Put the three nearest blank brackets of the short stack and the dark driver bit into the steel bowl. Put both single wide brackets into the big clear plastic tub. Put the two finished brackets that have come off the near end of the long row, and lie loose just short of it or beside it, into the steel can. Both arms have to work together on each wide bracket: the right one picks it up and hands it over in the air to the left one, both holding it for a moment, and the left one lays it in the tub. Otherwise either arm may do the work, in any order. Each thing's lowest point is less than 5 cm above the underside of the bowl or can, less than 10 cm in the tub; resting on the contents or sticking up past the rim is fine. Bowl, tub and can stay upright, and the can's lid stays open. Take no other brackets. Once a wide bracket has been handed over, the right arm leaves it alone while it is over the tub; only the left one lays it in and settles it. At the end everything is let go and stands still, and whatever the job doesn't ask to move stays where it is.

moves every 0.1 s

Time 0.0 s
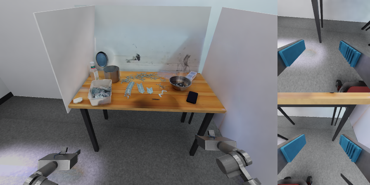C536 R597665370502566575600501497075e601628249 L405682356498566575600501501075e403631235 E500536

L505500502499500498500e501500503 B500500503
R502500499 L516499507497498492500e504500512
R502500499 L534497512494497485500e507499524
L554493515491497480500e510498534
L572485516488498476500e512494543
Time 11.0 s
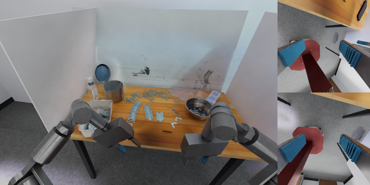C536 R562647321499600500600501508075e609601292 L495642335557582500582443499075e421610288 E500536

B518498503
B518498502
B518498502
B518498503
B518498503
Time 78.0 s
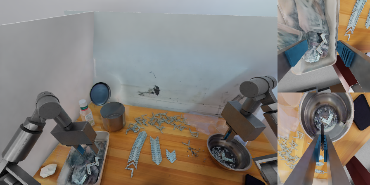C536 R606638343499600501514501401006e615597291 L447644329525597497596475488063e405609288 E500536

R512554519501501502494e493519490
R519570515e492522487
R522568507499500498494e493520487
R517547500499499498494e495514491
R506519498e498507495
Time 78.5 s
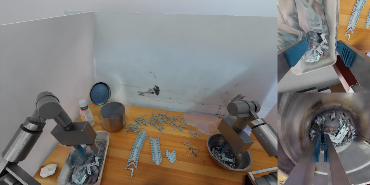C536 R615668347500600499514499401007e612606286 L447644329525597497596475488063e405609288 E500536

R501504499
hold
hold
hold
hold
R500500500500500500522
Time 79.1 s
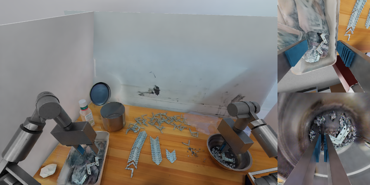C536 R615668347500600500515500401013e612607286 L447644329525597497596475488063e405609288 E500536

R500500500500500500522
R500500500500500500509
hold
hold
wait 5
R499485501e502495503
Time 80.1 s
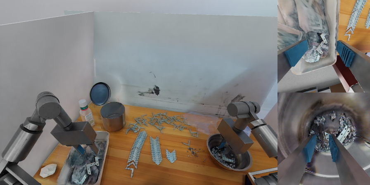C536 R615667347500600500515500401028e612606286 L447644329525597497596475488063e405609288 E500536

R499455502e508483511
R501435501e512474515
R502447498e509478512
R501477499e504490505
R500496501
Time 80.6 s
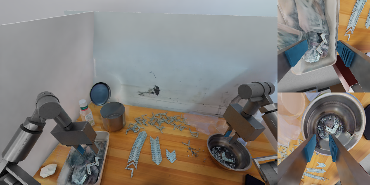C536 R614645348500600501515501401028e615598291 L447644329525597497596475488063e405609288 E500536

hold
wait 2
B504496495
B507493489
B511489485
B512487484
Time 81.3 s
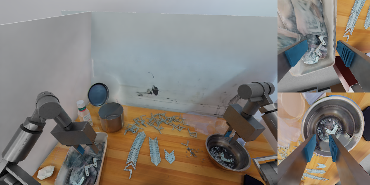C537 R614645347500600501514501401028e615597290 L447644330525597497596475487063e404609289 E500536

B513486482
B512486482
B512486481
B512486481
B512486481
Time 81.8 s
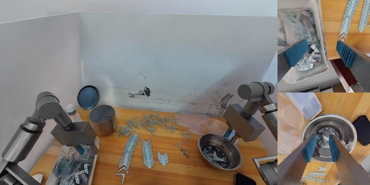C536 R615645349500600501514501401028e615597292 L448644333525597497596475487063e405609292 E500536

B512487482
B512487482
B512487482
B513486482
B513486481
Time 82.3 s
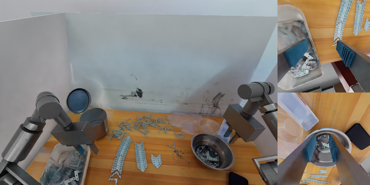C537 R613646346500600501515501401028e614599289 L446645329525597497596475488063e403610287 E500536

B513486481
B512486481
B512486482
B512487482
B512487482
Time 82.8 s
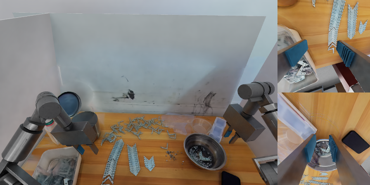C536 R609643348500600501514501401028e610595292 L442641331525597497596475488063e399607290 E500536

B512487482
B509490487
B506493492
hold
hold
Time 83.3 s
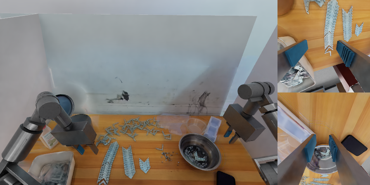C536 R615643347500600501515501401028e616596290 L448642330525597497596475488063e405608288 E500536

hold
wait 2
L500503497500502502500e501501500
L502513489501507505500e502506496
L505525479502512509500e504512490
L509533469502517511500e506517485
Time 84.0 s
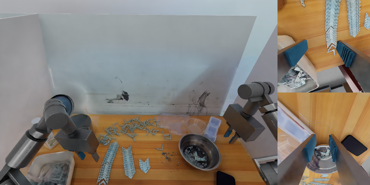C536 R615643347500600501515501401028e616596290 L449649323516599496595484475063e406611285 E500536

L513536461503522511500e508519482
L515533456503523510500e508520479
L517529455503523508500e509519479
L518523458503521505500e508516480
L515516465502517503500e506512484
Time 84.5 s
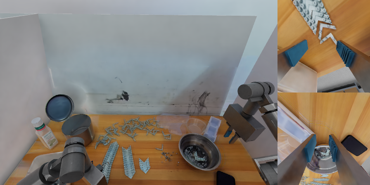C536 R615643347500600501515501401028e616596290 L458664301500600499579500438063e410620276 E500536

L509508479501510501500e504507490
L504503492500504500500e501503496
L501501498
hold
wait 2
L499505500
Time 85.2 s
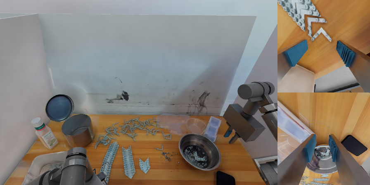C536 R615643347500600501515501401028e616596290 L460666297500600500575500433063e411622273 E500536

L498510500
L497511500500499500500e504509485
L497508500e508510483
L499508499
L500509499
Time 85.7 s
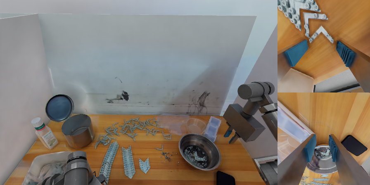C536 R615643347500600501515501401028e616596290 L459671297500600500575500434063e412625268 E500536

L500506500
L500502500500500500460e508504491
L500501500500500500460e508504492
L500501500500499500460
L501500500500500500460
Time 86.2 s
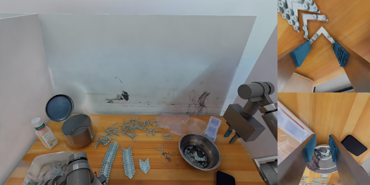C536 R615643347500600501515501401028e616596290 L459672297500600501575500434049e414626266 E500536

L500500500500500500460
L500494500
L500488500
L500486499
L501486500e512499500
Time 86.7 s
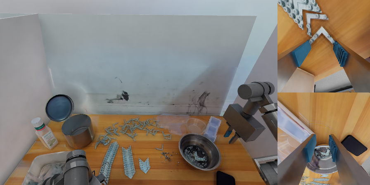C536 R615643347500600501515501401028e616596290 L458668297500600500575500434049e415626266 E500536

L500486500e512499500
L500492501
hold
hold
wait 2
L498499505500498501490e499498504
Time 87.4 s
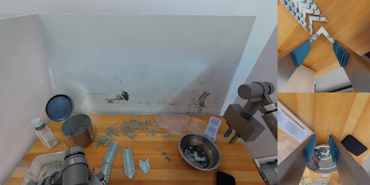C536 R615643347500600501515501401028e616596290 L458665297499600500575501434049e417624268 E500536

L491497518501493503490e496492514
L482492535503485505490e491485526
L474485550505478506490e487476537
L468476560505472506490e484466543
L464466565506467505490e483458546
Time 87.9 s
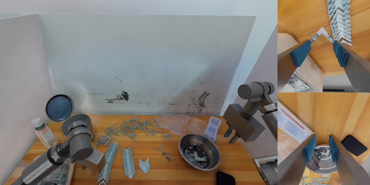C536 R615643347500600501515501401028e616596290 L446657321489599504594512469049e412612284 E500536

L462456566507464503490e482451543
L463448563507463499490e481446539
L467441557508464496490e482444533
L472442546507466494490e484448524
L479448535505472493490e487454517
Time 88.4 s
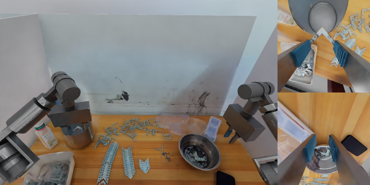C536 R615643347500600501515501401028e616596290 L429629351490599509593507536049e403587301 E500536

L486458524504479493490e490465511
L492475513503488496490e493480505
L497490505501496498490e497492502
L500498501
hold
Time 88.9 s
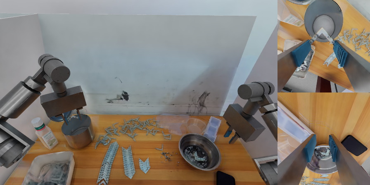C536 R615643347500600501515501401028e616596290 L426619356494599510586500551049e400578304 E500536

hold
hold
L500506503e500502499
L501520511500499499490e502506499
L501538519500499498490e504511497
L497553523499499498490e506515496
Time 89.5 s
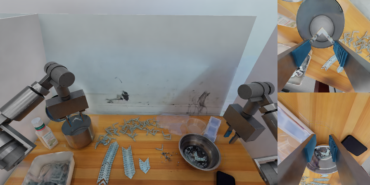C536 R615643347500600501515501401028e616596290 L425631362496599510585498552049e401581303 E500536

L492562523e507517495
L486566519501500501490e506518494
L483562513e504517494
L484550507500501502490e505511496
L489531502e504506498
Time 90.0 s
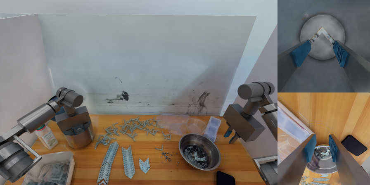C536 R615643347500600501515501401028e616596290 L418661369494599510586500551049e404588301 E500536

L496511500e502502499
L500502500
hold
hold
hold
hold
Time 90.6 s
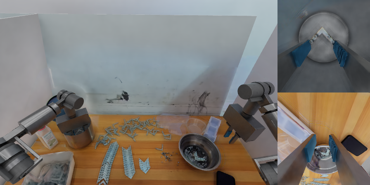C536 R615643347500600501515501401028e616596290 L418663369494599510586500551049e404589300 E500536

L500500500500500501514
L500500500500500501507
hold
L500500500500500500495
hold
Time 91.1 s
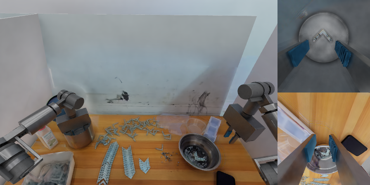C536 R615643347500600501515501401028e616596290 L418663369494599510586500551056e404589300 E500536

hold
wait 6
L502495499e499499501
L508480498500499499500e498495502
L513462495500499498500e496491503
L516449490500499498500e495489504
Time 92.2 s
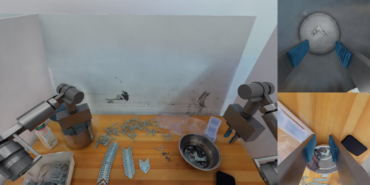C536 R615643347500600501515501401028e616596290 L423651368496599511585498552056e404587301 E500536

L515443485e494487504
L512444480e494486504
L506450478500501501500e494488503
L502461481500502501500e495491502
L500477488500501501500e497494501
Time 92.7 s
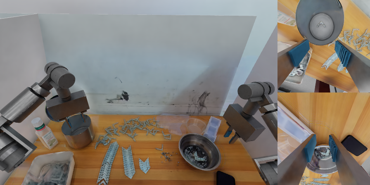C536 R615643347500600501515501401028e616596290 L427626358495599511586499551056e401581303 E500536

L500492496e499498501
hold
hold
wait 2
L503507496500502501500e502506498
L512526486498507504500e506520494
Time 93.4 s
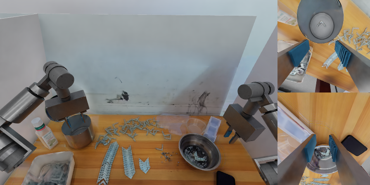C536 R615643347500600501515501401028e616596290 L428628356494599510587500549056e402584302 E500536

L524548470496513505500e512537487
L534563453495517505500e515552478
L544568438494520503500e519558469
L551564427494521499500e520557461
L552552423495520496500e519551457
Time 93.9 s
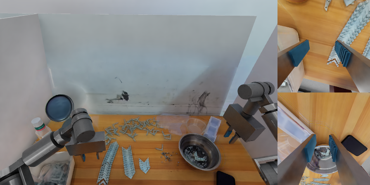C536 R615643347500600501515501401028e616596290 L449659326492600505598507517056e410608288 E500536

L548539424494517494500e518543457
L539525438495513493500e514531464
L523513462497507495500e508518477
L508505485499503498500e503507491
L502501497
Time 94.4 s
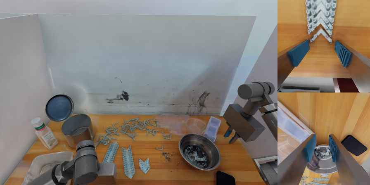C536 R615643347500600501515501401028e616596290 L463668304500600500600500500056e415621275 E500536

hold
hold
hold
L498503500500499500508
L497506500499499501507
L498508500
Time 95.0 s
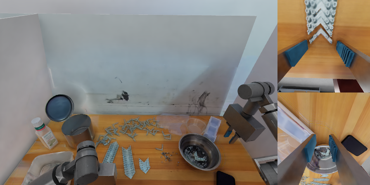C536 R615643347500600501515501401028e616596290 L463670304500600499600500500063e415621274 E500536

L500508500e505506490
L500507500e507507488
L500503500500500499460
L501501500500500499460
L501500500500500500460
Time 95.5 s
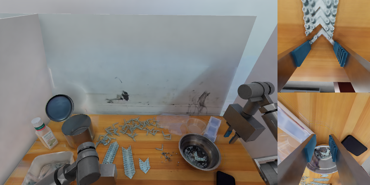C536 R615643347500600501515501401028e616596290 L463672305500600500600500500050e417623271 E500536

L500500500500500500460
L500500500500500500460
L500494500
L500488500
L500486500
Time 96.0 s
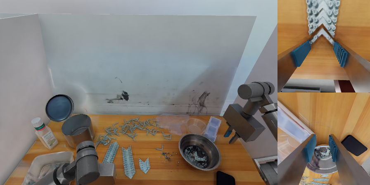C536 R615643347500600501515501401028e616596290 L462669304499600499600501500050e417622272 E500536

L500486500
L500486500
L501493500e507500499
Le505501497
hold
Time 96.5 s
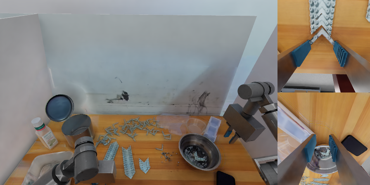C536 R615643347500600501515501401028e616596290 L463665304500600500600500500050e419621274 E500536

hold
hold
L495498507501498501490e499497504
L483493527502495504490e494489517
L469484551504490506490e488476533
L457471568505485507490e483464542
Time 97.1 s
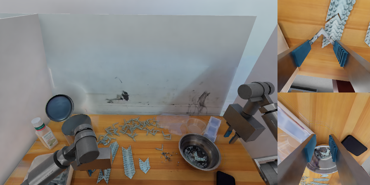C536 R615643347500600501515501401028e616596290 L453660320493600503599506511049e416614282 E500536

L451457576505481505490e481453545
L450444575506479502490e479446543
L453436567506479499490e480443536
L461437554506482496490e482446528
L472449537505486494490e485458517
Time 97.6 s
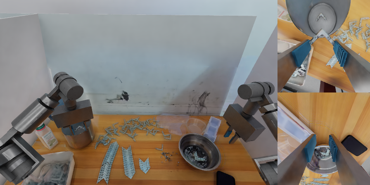C536 R615643347500600501515501401028e616596290 L430631353491599509589503546049e406588301 E500536

L484468521503491496490e492474509
L495486508501497498490e498489504
L499497501
hold
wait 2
L500505503e501502500
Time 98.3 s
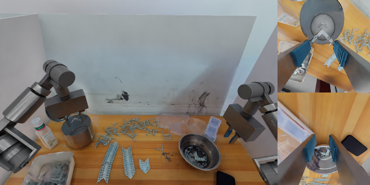C536 R615643347500600501515501401028e616596290 L427625358494599511586500551049e404583303 E500536

L500517510500499499490e503505498
L498533518500498498490e504509497
L494546522e505512496
L490555521e505514495
L486558516e505515494
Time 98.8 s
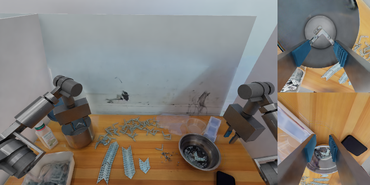C536 R615643347500600501515501401028e616596290 L422647367495599510585499552049e406587301 E500536

L484555511500500501490e505514494
L485545505500501502490e504511495
L491527502e502507497
L497510500e501503499
L500502500
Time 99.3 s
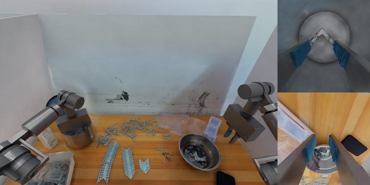C536 R615643347500600501515501401028e616596290 L417664369494599510586500552049e408592299 E500536

hold
hold
hold
hold
L500500500500500500514
L500500500500500500507
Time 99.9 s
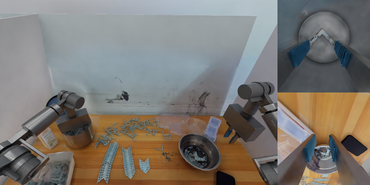C536 R615643347500600501515501401028e616596290 L417664369494599510586500551057e408592299 E500536

hold
L500500500500500500495
hold
hold
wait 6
L500480502e497491504
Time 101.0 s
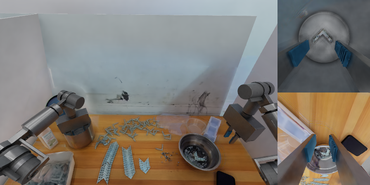C536 R615643347500600501515501401028e616596290 L418662369494599510586500551056e408590300 E500536

L501436505e491471512
L500406502e487456516
L499423497e489464511
L499468497e495485504
L499494499
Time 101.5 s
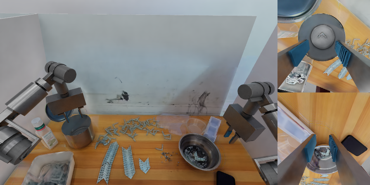C536 R615643347500600501515501401028e616596290 L419631370494599511586499551056e404577305 E500536

hold
hold
hold
hold
hold
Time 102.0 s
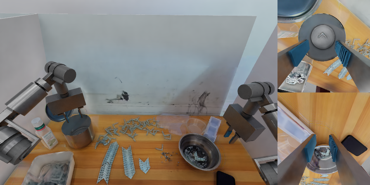C536 R615643347500600501515501401028e616596290 L419631370494599511586499551056e404577305 E500536

hold
hold
hold
hold
hold
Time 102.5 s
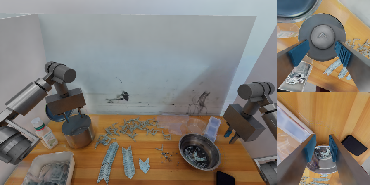C536 R615643347500600501515501401028e616596290 L418631370494599511586499551056e404577305 E500536

hold
hold
hold
